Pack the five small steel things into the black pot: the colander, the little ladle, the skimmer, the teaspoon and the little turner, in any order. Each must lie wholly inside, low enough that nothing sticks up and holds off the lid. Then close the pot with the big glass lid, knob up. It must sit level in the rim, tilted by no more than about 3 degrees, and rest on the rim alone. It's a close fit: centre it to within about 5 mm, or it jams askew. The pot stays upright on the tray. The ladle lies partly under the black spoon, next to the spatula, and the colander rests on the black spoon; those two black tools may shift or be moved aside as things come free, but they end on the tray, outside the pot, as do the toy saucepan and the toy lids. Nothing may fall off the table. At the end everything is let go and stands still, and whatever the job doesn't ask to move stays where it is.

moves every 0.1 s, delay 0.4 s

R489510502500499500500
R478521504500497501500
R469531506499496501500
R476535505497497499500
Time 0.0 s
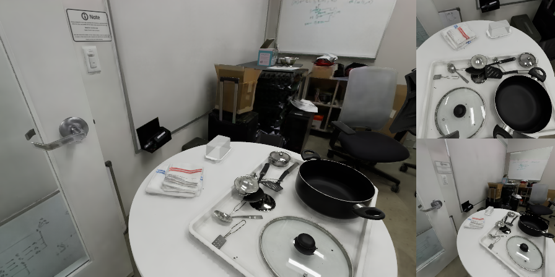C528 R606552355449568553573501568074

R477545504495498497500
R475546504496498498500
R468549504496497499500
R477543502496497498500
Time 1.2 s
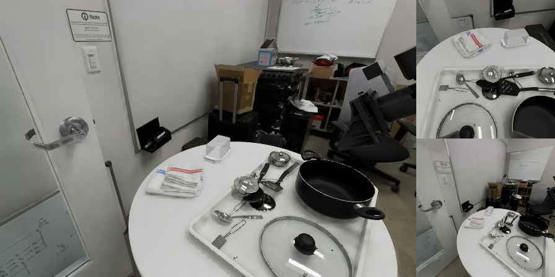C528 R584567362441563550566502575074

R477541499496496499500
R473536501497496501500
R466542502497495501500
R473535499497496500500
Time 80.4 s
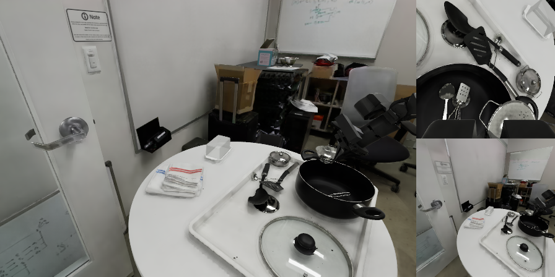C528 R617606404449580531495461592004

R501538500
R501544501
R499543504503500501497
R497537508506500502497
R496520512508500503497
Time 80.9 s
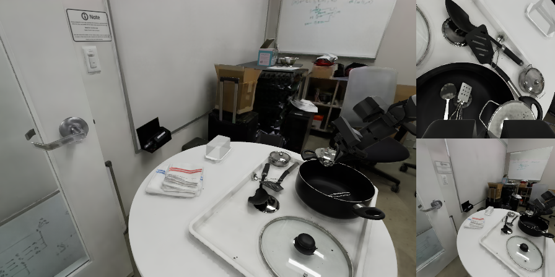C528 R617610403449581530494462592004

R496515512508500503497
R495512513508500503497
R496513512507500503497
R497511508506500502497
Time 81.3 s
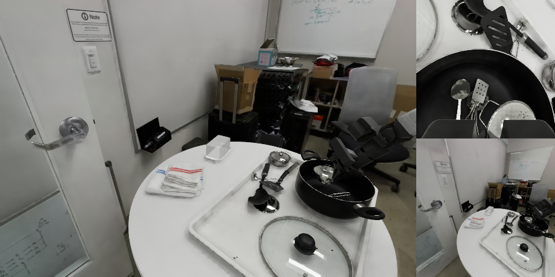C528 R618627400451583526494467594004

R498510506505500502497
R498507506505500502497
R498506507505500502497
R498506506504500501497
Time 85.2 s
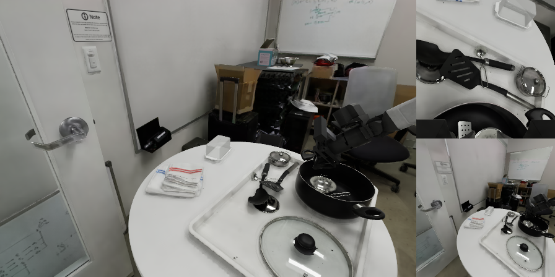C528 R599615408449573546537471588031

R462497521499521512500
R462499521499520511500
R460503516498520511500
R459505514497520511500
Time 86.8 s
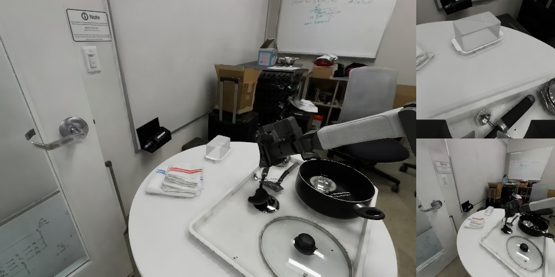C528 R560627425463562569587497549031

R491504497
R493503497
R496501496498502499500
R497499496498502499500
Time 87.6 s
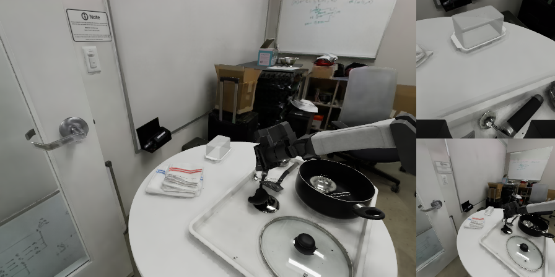C528 R557631426464562569588497548031

R498499497
hold
hold
R502501501
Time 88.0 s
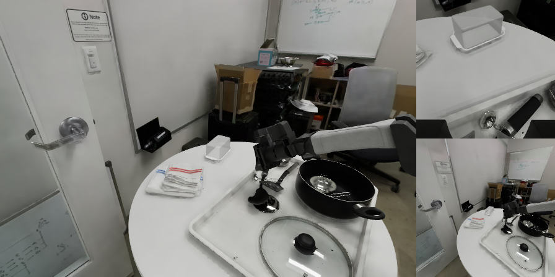C528 R556631425464563569588497547031

hold
hold
hold
hold
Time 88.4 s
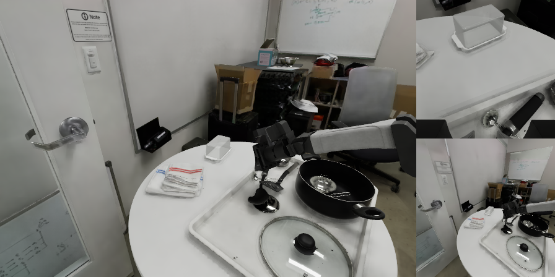C528 R556631424465564569588498547031

hold
R498509504502497504500
R495517507504495507500
R492524509506492511493
R491528510507490512493
R494521509506491510500
R494514509505492508500
R491505509506493508500
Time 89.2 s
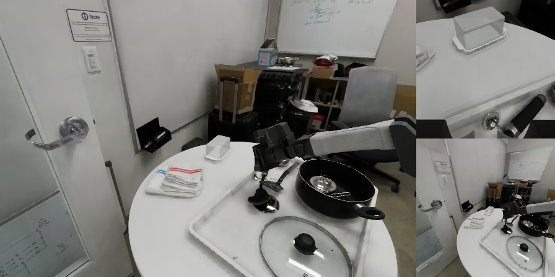C528 R555632425463561570588499548028

R488499508506493507500
R489499508505494506500
R490497508505494505500
R492499507504495504500
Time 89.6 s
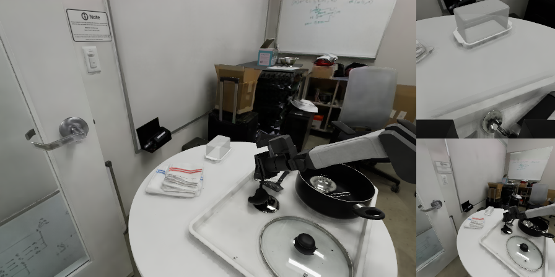C528 R555642426456557570586504551024

R494500505503495502500
R494500506502496502500
R494502507502496501500
R495503505501496501500
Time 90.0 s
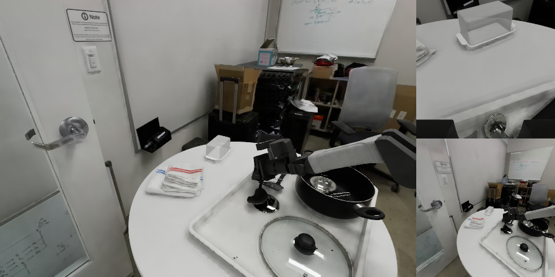C528 R553644427453553570585506553024

R498503502500496499500
R500502500499496499500
R500500500499496499500
R500500500499496499500
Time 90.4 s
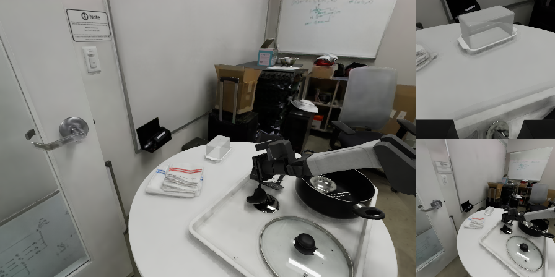C528 R551645430451550571584507553024

R500500500499496499500
R500499500500497499500
hold
hold
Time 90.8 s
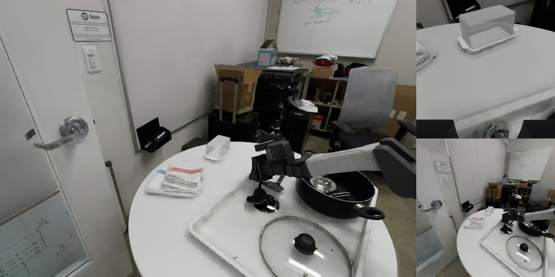C528 R551645430451550571584507554024

hold
hold
R500500501500500500477
R500500501500500500477
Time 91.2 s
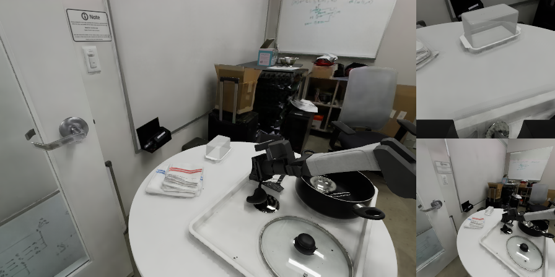C528 R551645430449551570583506556024

R500499501500500500490
R502503499
R502504499
R502504499
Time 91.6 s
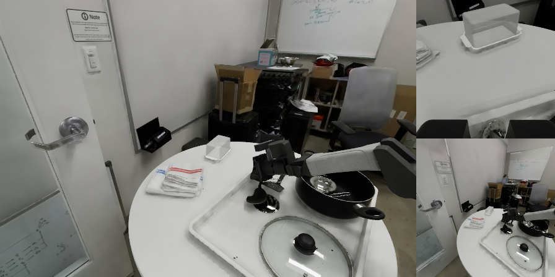C528 R551645430449551569582506556007

R502503499
R502503499
R501503499
R501503499
R501503499
R501503499
R501502499
R501503499
R501502499
R501502499
R501502499
R501502500
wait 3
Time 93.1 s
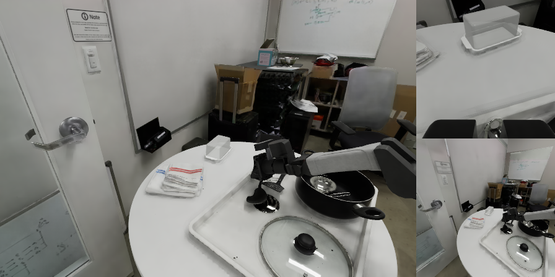C528 R551645430449551569582506557003

R497494502501500502497
R494487505503500504497
R486477503503499509497
R479467501504499513497
R474464495501497516497
R471461490497495518497
R465458483493490520497
R461455479490486522497
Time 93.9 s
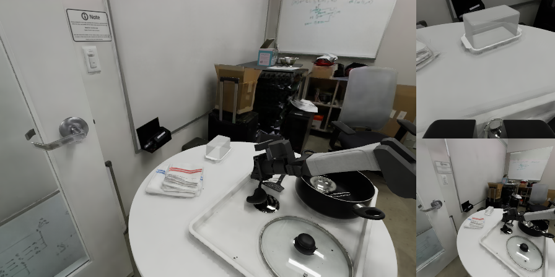C528 R551645430448550570582506556003

R457450476489483524497
R454445474489481525497
R458445478493484521497
R456439477493485522496
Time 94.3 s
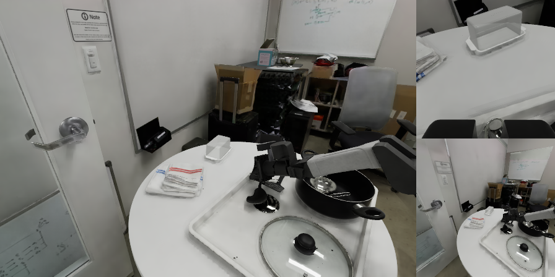C528 R549645427443548567580517557004

R461441483497488518497
R461435483495489521497
R466437489499492518497
R465431489496492521497
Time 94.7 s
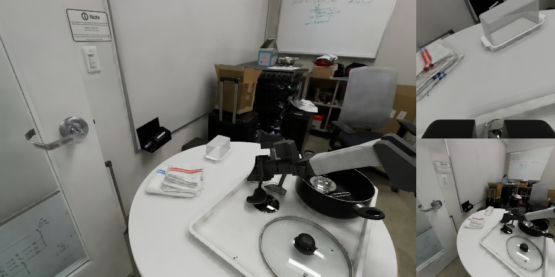C528 R545644423430547554571536561004

R469434493499494518497
R467428492497494521497
R471431496500495518497
R474417495498493517497
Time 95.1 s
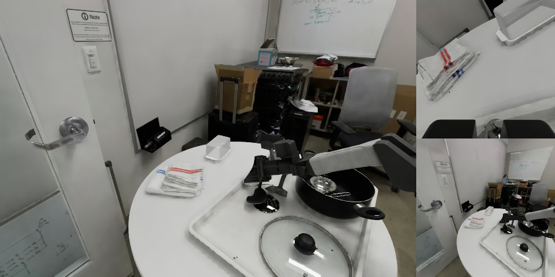C528 R541642418422544544562549561003

R477421498500494513498
R479425501503495512498
R481415498501493511498
R483424498501494510498
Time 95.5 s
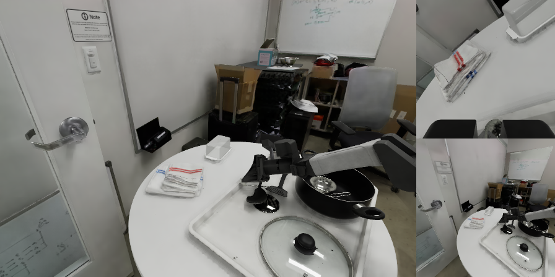C528 R538638414417540538555560557003

R484429499502495509499
R493416499502494507499
R495423500503495506499
R494427503504496507499
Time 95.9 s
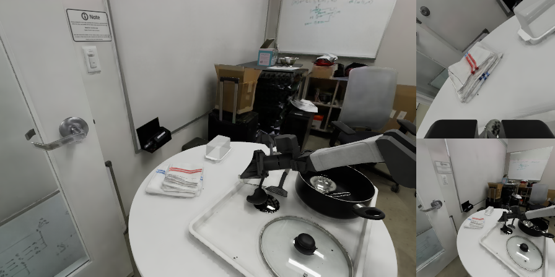C528 R535632412413537533550566556002

R499413504505495507499
R498423502504495506498
R513417498505496501498
R509425501508498502498
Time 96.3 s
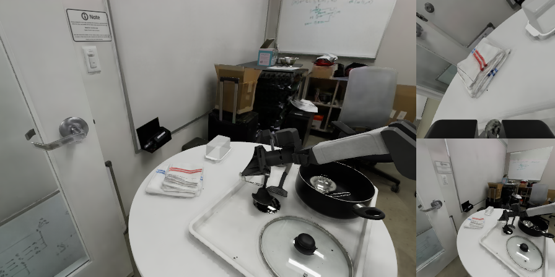C528 R536626410412538527547569555002

R521421498509498498499
R511430502511498501499
R524430498511498497499
R535427496512499495499
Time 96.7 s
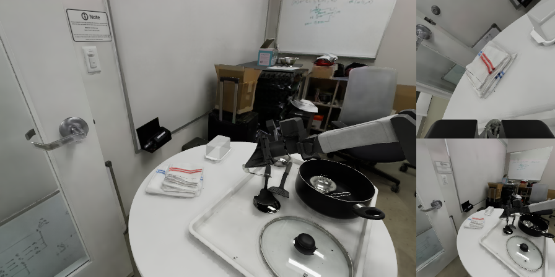C528 R539616409412540524547570553002

R543434493511499492499
R543436498513500492499
R540443501514500493499
R541460497512500491499
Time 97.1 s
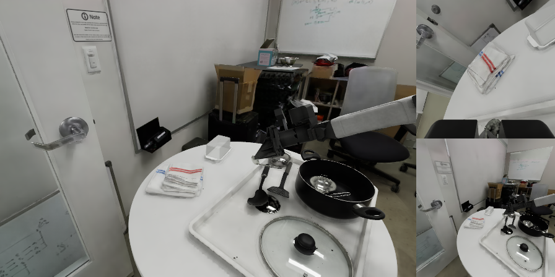C528 R547607407414545524550567555002

R542474494510500489499
R543481494509501488499
R532478498510501490499
R531477499511500491499
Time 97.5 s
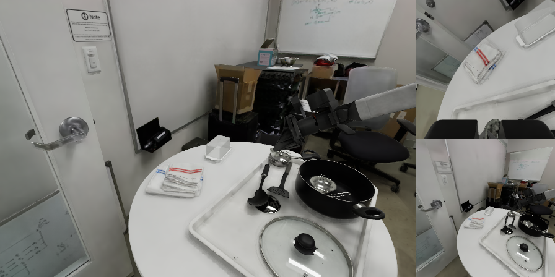C528 R562597405418552526556560557002

R532476500512500491499
R538478498512500490499
R531476502511501492499
R532477503511501492499
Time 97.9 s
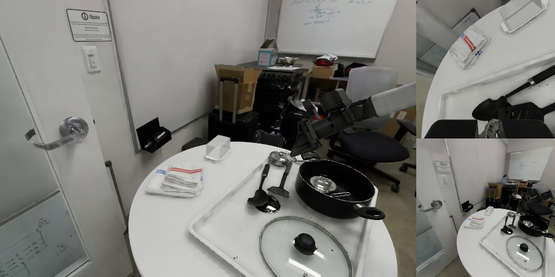C528 R575601401426562525563553557002

R533479502512500492499
R537481499511500491499
R531479501511500492499
R527478504511499493499
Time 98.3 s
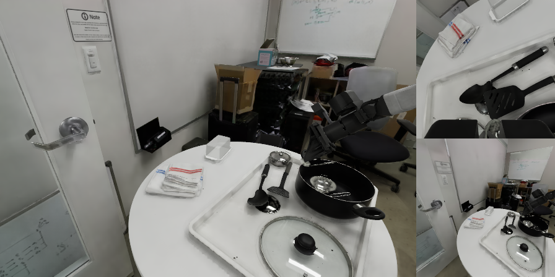C528 R586603397432569526568546557002

R522477505512499493499
R520477504511499494499
R518477505511499495499
R515476507511499496499
